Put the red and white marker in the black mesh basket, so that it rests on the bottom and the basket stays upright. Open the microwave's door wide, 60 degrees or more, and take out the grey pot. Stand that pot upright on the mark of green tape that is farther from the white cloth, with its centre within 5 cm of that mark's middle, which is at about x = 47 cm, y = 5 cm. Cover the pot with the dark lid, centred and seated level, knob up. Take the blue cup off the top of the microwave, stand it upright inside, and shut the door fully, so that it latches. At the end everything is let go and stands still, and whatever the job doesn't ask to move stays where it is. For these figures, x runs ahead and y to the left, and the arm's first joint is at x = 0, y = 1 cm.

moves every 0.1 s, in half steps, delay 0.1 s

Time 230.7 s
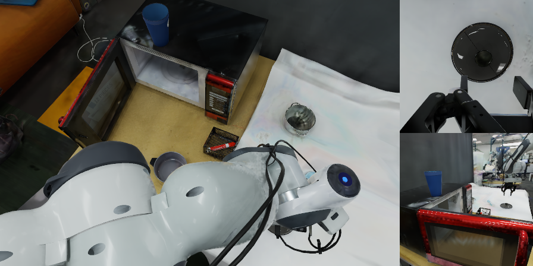C564 R568713285501600500516500599060e474581257

hold
hold
hold
hold
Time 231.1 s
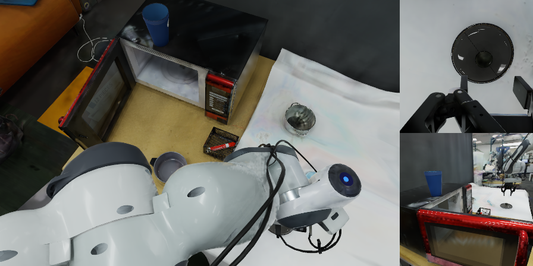C564 R568713285500600500516500599060e474582257

hold
R496524500
R494548498
R494580498
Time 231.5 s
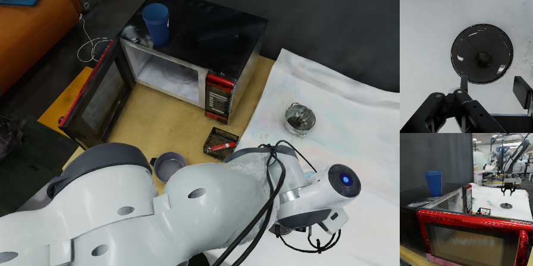C564 R568714285499600500517500599060e475583257

R498602500
R506604502
R512598504502500494500
R516576504502500494500
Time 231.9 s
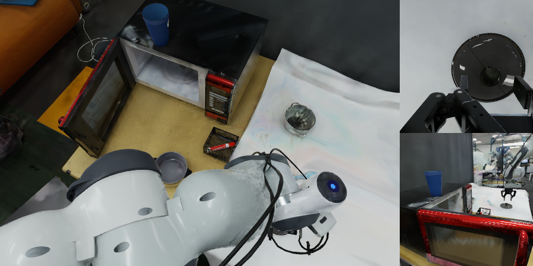C564 R565727285498600499517501599060e477589258

R518556506502500494500
R518532506502500494500
R516514506502500494500
R514504506502500494500
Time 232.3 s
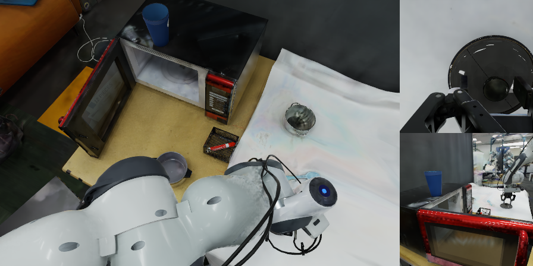C564 R566736285498600499516501599060e479597259

R512500504
R510500504
R508502502
R506502502
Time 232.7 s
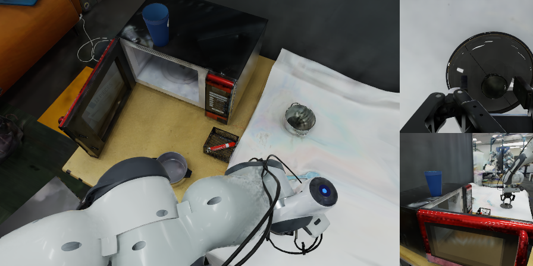C564 R567736285499600499516501599060e479597259

hold
hold
hold
hold
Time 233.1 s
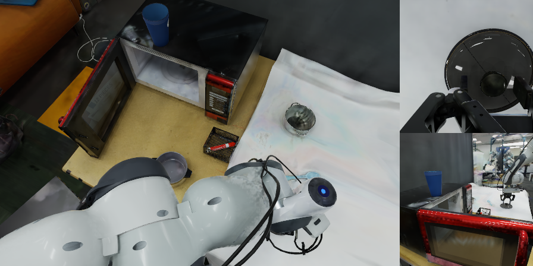C564 R568736285501600500516500599060e479598259

R498500500500500500460
R498500500500500500460
R498500500500500500460
R496500500500500500460
